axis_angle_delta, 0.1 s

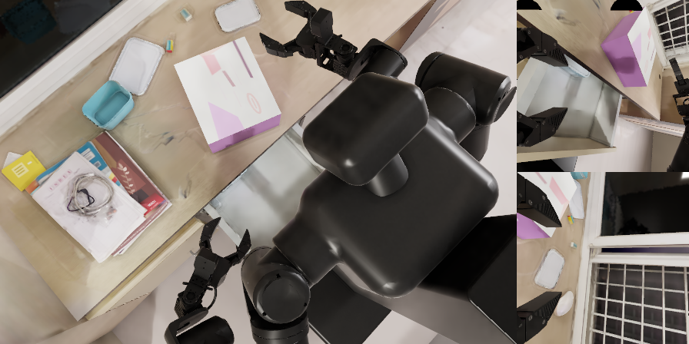R 476 -233 367, 95 14 -28, 15 -99 2, 108. L 146 225 251, 32 -74 -60, -93 -37 -4, 76. Camera 63 207 1296, 13 -13 -98, -70 -72 0

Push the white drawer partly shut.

left position: -3.4 -0.6 -0.7; rotation: 0.29 0.19 -0.94 5.3; gripper: 7.0
